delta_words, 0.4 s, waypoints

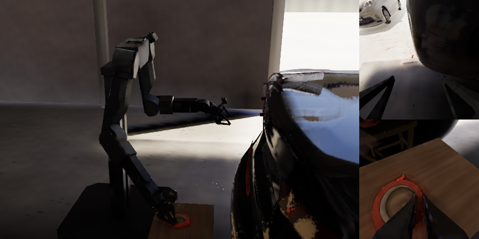R -27 1069 1575, 61 66 -43, -59 1 -81, 17. L 293 842 2304, 86 52 -2, -10 13 -99, 99. Base. Camera 1590, 0 34 94, 100 0 0

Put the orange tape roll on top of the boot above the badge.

R left 17 up 16 near 5 tipaway 1 cw 1 tipleft 4 close 17 B500500500
